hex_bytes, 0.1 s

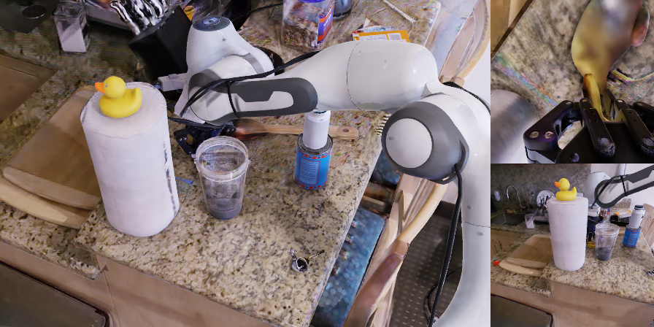R -95 967 927, -10 99 -5, 92 11 37, 27. Camera 983, 0 73 69, 100 0 0

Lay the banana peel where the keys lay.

80080080080380680AFF5
